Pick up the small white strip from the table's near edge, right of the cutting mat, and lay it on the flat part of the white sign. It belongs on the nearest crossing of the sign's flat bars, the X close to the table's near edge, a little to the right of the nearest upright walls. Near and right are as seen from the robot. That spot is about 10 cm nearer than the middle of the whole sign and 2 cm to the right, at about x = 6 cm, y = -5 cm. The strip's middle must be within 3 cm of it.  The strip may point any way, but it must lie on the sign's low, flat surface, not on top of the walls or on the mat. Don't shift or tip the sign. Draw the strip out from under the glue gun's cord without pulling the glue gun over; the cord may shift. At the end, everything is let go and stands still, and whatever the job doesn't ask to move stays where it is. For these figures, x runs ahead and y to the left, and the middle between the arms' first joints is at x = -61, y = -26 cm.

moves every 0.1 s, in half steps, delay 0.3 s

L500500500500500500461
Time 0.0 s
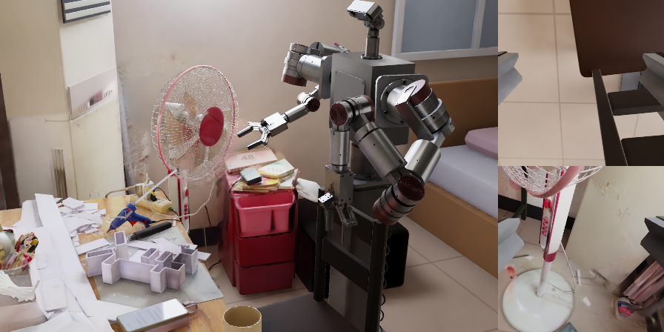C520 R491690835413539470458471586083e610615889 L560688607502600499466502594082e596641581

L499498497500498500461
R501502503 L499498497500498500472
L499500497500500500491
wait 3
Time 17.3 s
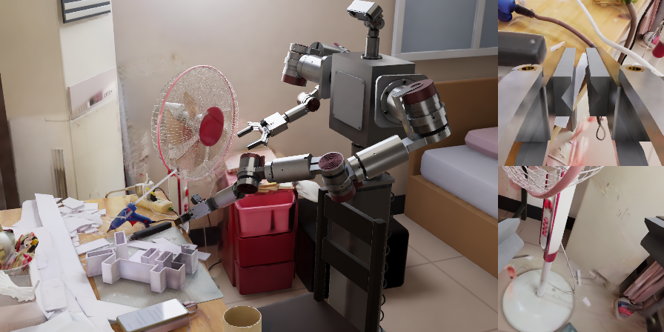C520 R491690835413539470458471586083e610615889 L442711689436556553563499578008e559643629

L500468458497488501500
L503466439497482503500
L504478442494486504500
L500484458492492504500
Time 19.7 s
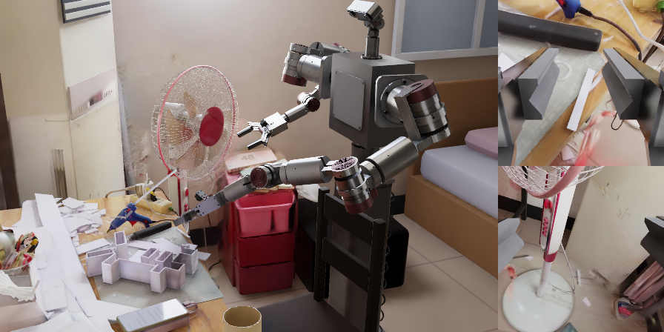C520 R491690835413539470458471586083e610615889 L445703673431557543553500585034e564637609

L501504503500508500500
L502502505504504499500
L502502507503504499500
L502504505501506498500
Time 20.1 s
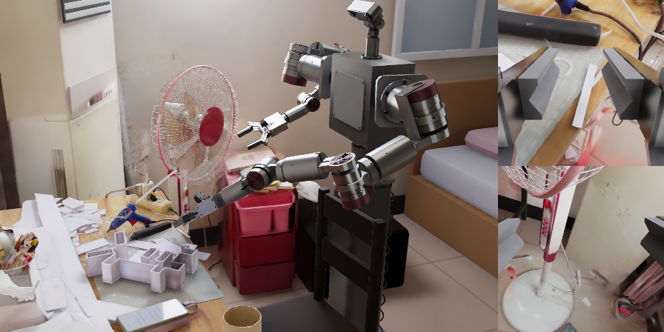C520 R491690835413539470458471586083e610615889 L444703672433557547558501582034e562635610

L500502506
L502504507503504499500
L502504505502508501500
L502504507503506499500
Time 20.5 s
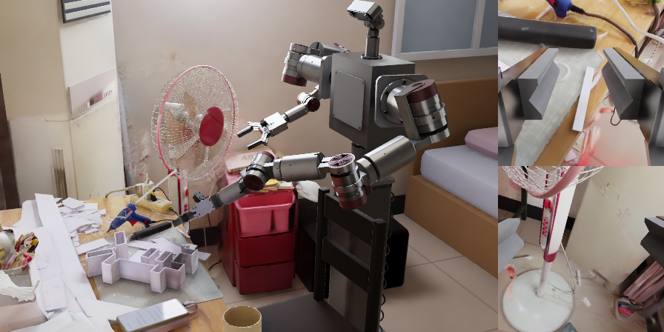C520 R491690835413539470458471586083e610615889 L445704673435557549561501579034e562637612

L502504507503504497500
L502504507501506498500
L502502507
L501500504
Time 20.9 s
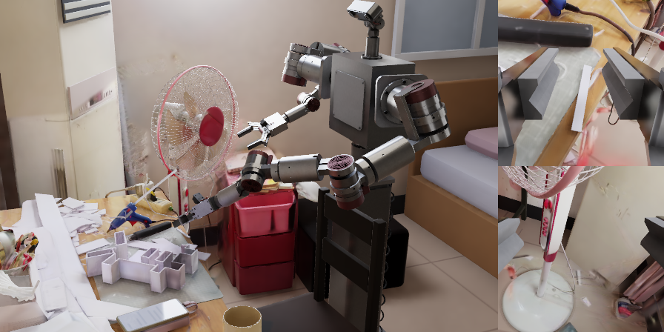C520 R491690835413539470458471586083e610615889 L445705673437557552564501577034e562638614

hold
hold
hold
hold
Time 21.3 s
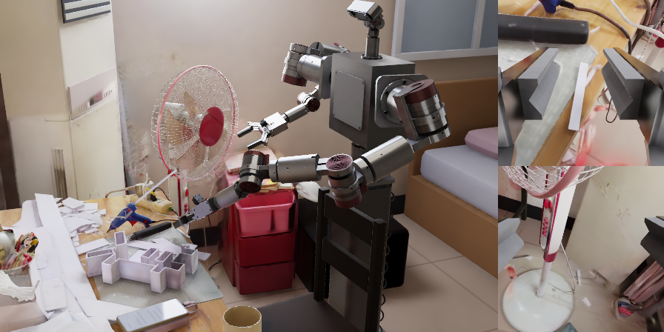C520 R491690835413539470458471586083e610615889 L445705674438558553565500576034e561639616

L497504503500500500472
L495510507500500500472
L495510509502500501483
L497510509
L497508509
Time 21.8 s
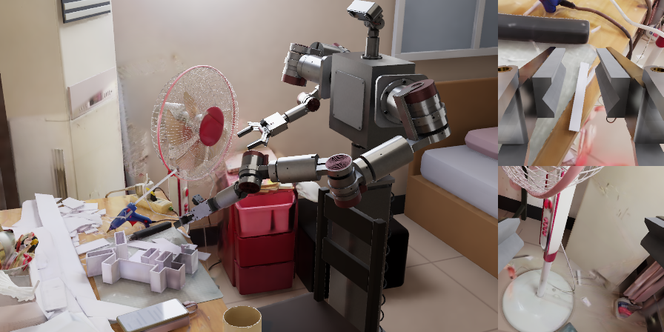C520 R491690835413539470458471586083e610615889 L444706675438557553565501576004e561639617

L498506506
L499506504
L499506504
L499506504
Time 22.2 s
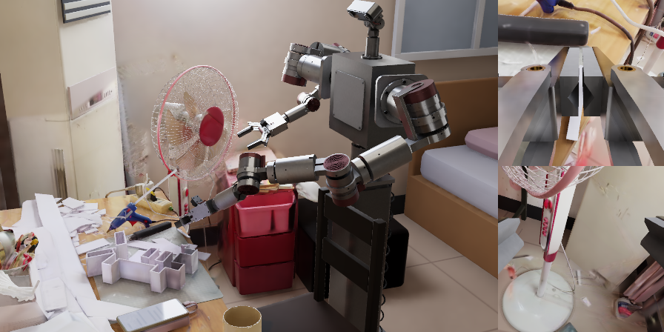C520 R491690835413539470458471586083e610615889 L443707676438557554565500576002e560640620

L497506503
L497506503
L498506506
L499504504
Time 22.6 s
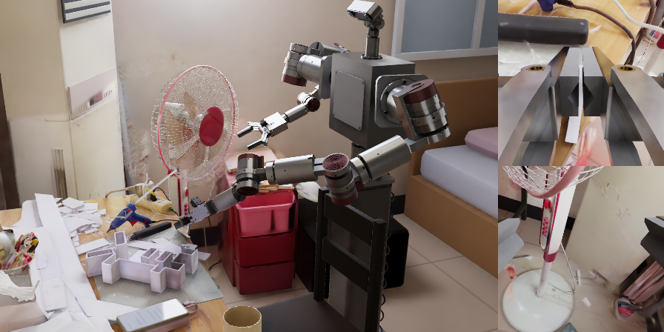C520 R491690835413539470458471586083e610615889 L443709676438557554565500576002e559640622

L499504504
hold
L499502502
L500504500
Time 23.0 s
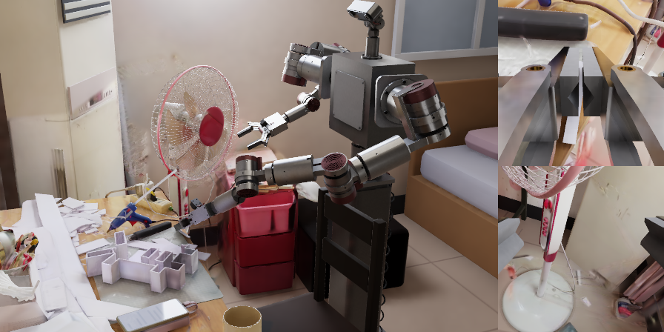C520 R491690835413539470458471586083e610615889 L443710676438557554565500576002e559641624

L499504502
L499506502
L499504502
L499504502
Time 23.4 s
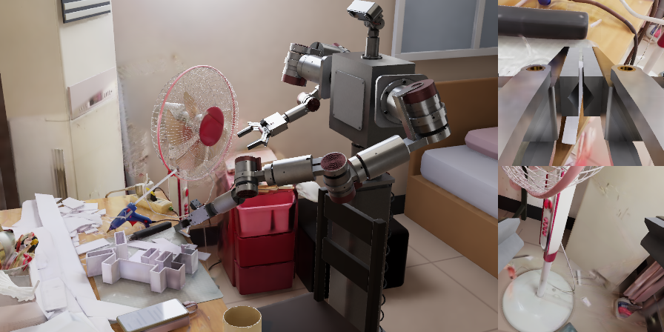C520 R491690835413539470458471586083e610615889 L442711677438557554565500576002e559641625

L500504500
L501504503
L502504501
hold
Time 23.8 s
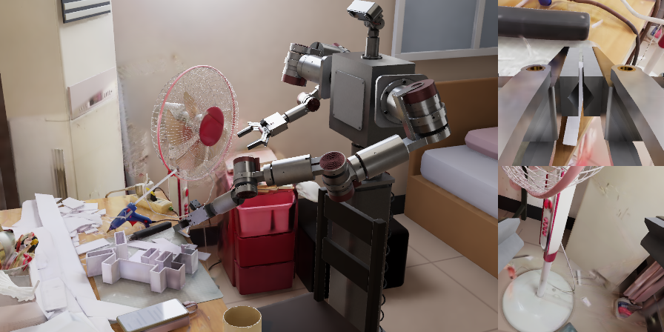C520 R491690835413539470458471586083e610615889 L442711677437556554565500576002e558641626

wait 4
L497502497498486499500
L488498487498474499500
L501510485495484502500
L497508478492486504500
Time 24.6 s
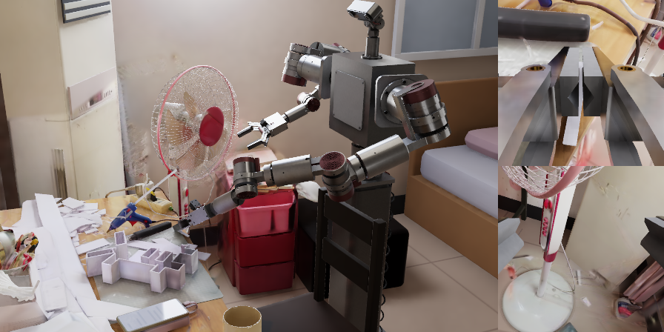C520 R491690835413539470458471586083e610615889 L441710678434557550559497581002e559640624

L497504486496486501500
L501502496494494504500
L503504499494494504500e524544498
L502506494496488501500
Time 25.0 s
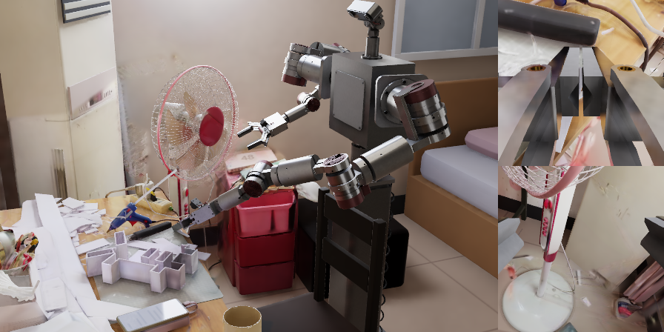C520 R491690835413539470458471586083e610615889 L441711677429557542549496587002e561640619

L504510495496492499500
L501508496497486501500
L496504492500476500500
L501510498496482499500
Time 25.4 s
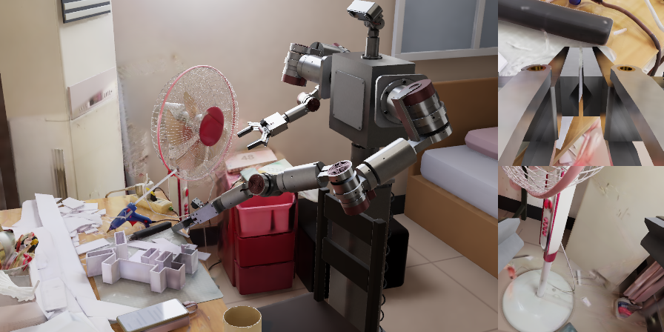C520 R491690835413539470458471586083e610615889 L440711675425557535541499591002e564647620

L500506500498482499500
L499504497500480500500
L500506500498482499500
L498504499498486499500
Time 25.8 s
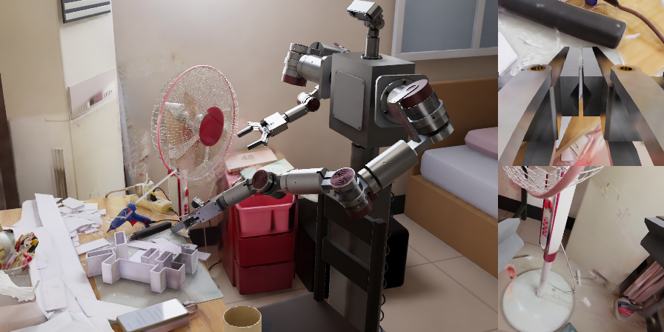C520 R491690835413539470458471586083e610615889 L439711674421557522526499596002e567653625

L499502497498488499500
L499502497500486500500
L497502497500486500500
L498504495498486499500
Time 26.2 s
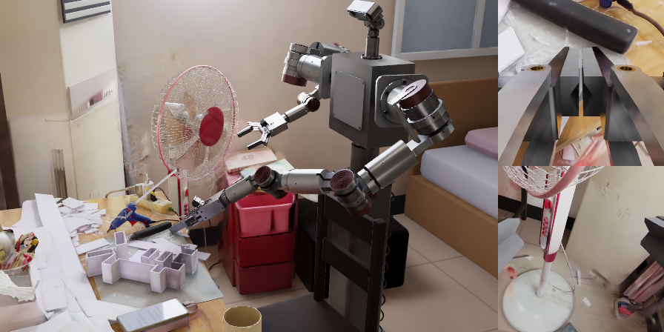C520 R491690835413539470458471586083e610615889 L439711673419557514517500599002e567655630

L499504497498486499500
L499502497498486499500
L499500497500486500500
L497502497500486500500
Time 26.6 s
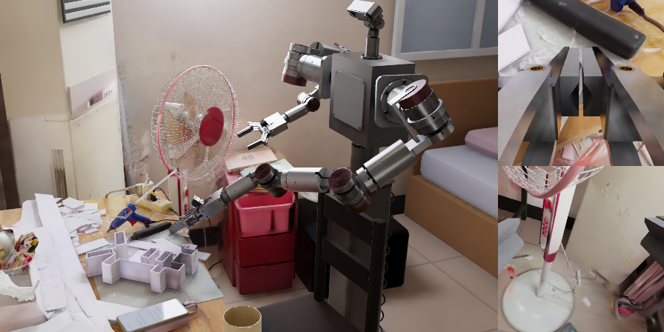C520 R491690835413539470458471586083e610615889 L438711673418557505506499600002e567656636

L497502497498486499500
L499500497498488499500
hold
hold
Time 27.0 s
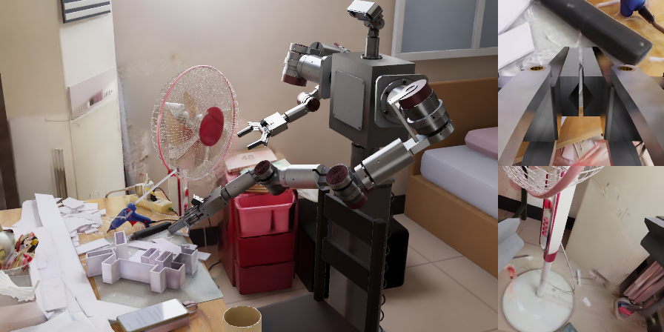C520 R491690835413539470458471586083e610615889 L437711672418557497495499600002e566655641

hold
hold
hold
hold
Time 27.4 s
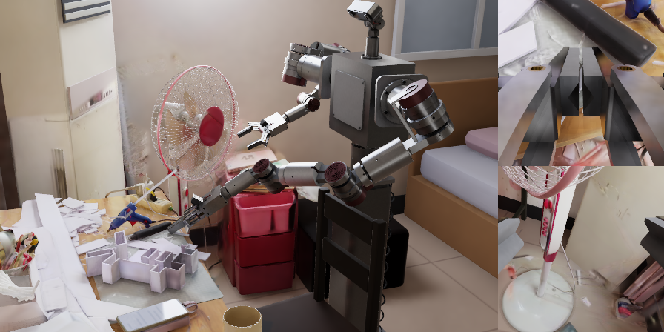C520 R491690835413539470458471586083e610615889 L437711672418557495493499600002e565654644

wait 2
L500498500
L502494501
L502490501
L501486498
L505488498500510500525
L508492496500520500525
L509500488502518501515
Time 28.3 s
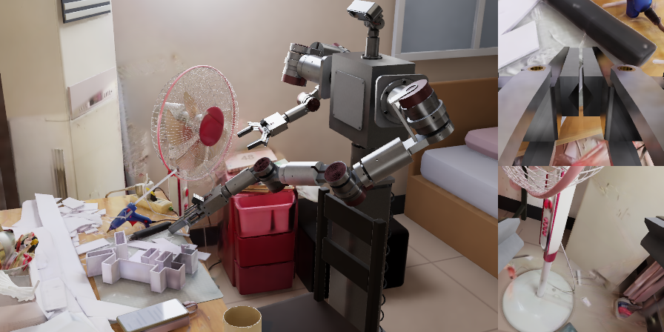C520 R491690835413539470458471586083e610615889 L438710672418558494493500600002e565655642

L508500490502516501500
L507500492500516500500e504494453
L507498492500514500500e501490456
L505498491500512500500
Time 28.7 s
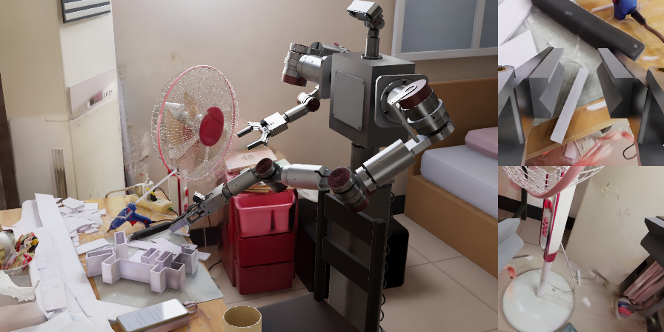C520 R491690835413539470458471586083e610615889 L439708672418557506507500600026e567655633

L505496493500512500500
L504496495500510500500
L503498492500510500500
L504498495500510500500
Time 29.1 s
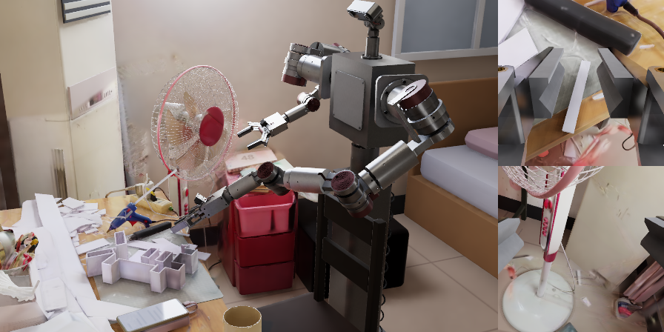C520 R491690835413539470458471586083e610615889 L441708671419557514517500599026e568655626

L504498495501508498500
L503498497500508500500
L501496496500508500500
L504498495500510500500
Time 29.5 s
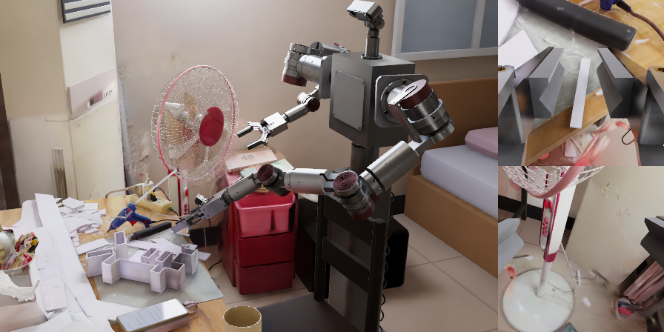C520 R491690835413539470458471586083e610615889 L442707671421557521525500597026e568653620

L504496495502510501500
L504498495500508500500
L502496494500508500500
L501496496500510500500
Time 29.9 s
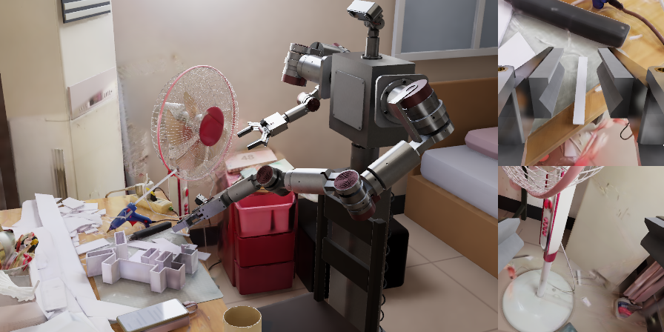C520 R491690835413539470458471586083e610615889 L443707670422557527532500595026e568650617

L501496496500506500500
L499496497
hold
hold
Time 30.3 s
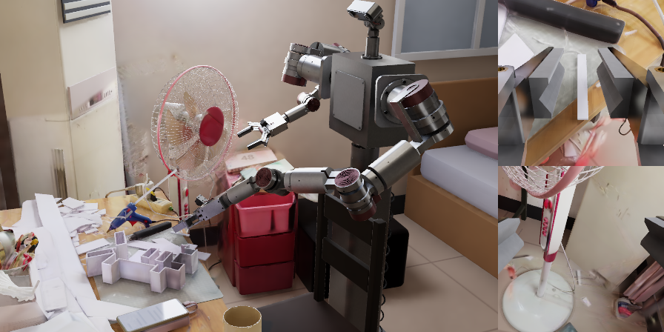C520 R491690835413539470458471586083e610615889 L443707670424557530537500593026e568648614

hold
L497504501500500500491
L497510503500500500491
L497510503500498500494
L496510505
L496508505
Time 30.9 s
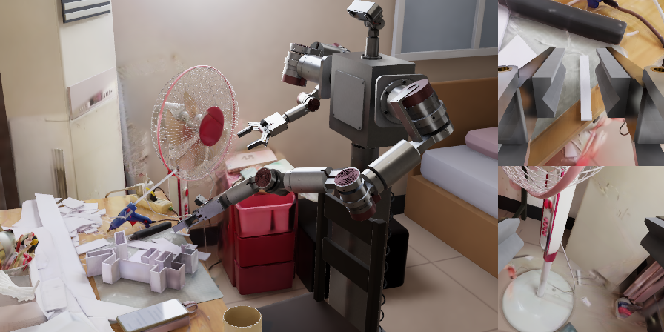C520 R491690835413539470458471586083e610615889 L443707670424557530537500593018e568648614

L497506503
L499506502
L499508502
L499508504
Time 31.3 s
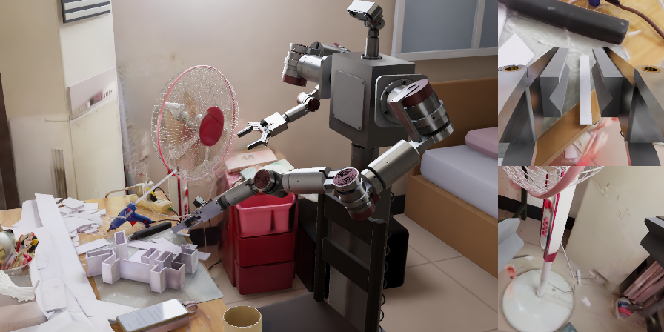C520 R491690835413539470458471586083e610615889 L442708670423557530536500593018e567649616

L499506504
L499506502
L498506499
L500506500
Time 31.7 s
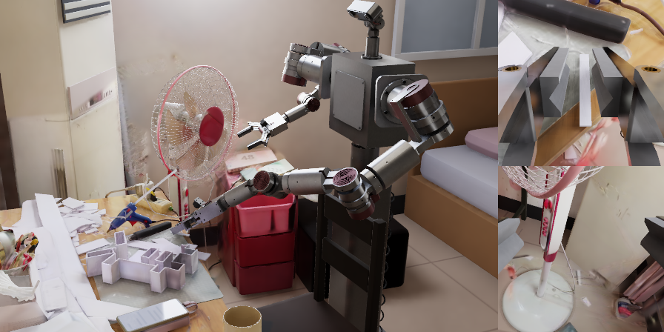C520 R491690835413539470458471586083e610615889 L441709671423557530536500593018e567649617

L501506503
L499506502
L500506500
L500504500
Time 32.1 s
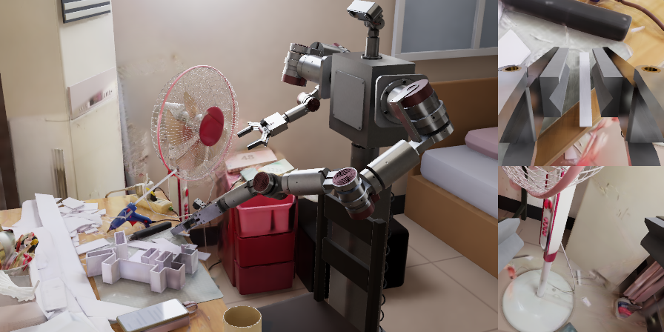C520 R491690835413539470458471586083e610615889 L441710671423557530536500593018e567649617

L500504500
L502504501
L502506501
L500508500
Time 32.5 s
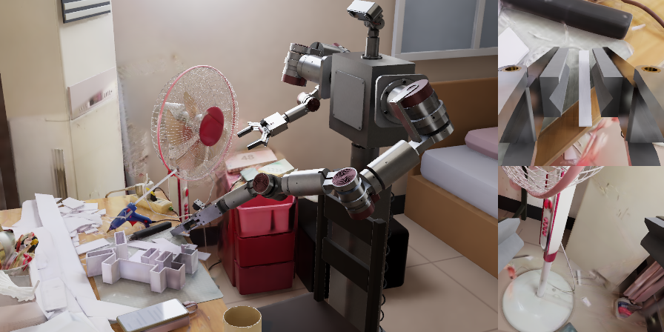C520 R491690835413539470458471586083e610615889 L441711671423557530536500593018e567650618

L502506501
L502504501
L503504499
L503504499
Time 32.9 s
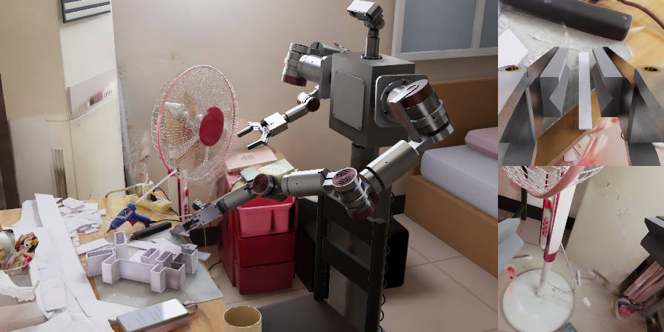C520 R491690835413539470458471586083e610615889 L440711671423556530536500593018e567650618

L503506499
L502506501
L502504501
L502504501
L503504499
L504504501
L503502503
L504502501
L502504501
L502504501
hold
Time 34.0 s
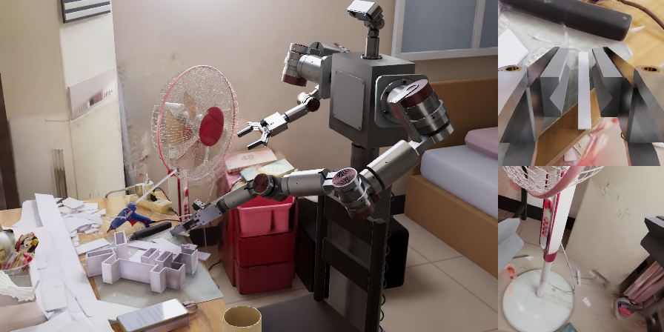C520 R491690835413539470458471586083e610615889 L441711671423556530536500593017e567650618

hold
L503504499
L502504501
L503504499
L503504499
L503504499
hold
L501504498
L500504500
L502502501
hold
L502502501501498498482
L502504501501498498482
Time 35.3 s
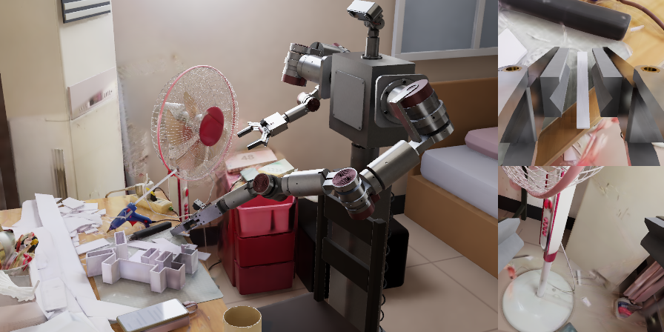C520 R491690835413539470458471586083e610615889 L441711671423556530536500593017e567650618

L502502501500500500492
L500502500500500500494
L501504498500500500494
L502502501500500500494
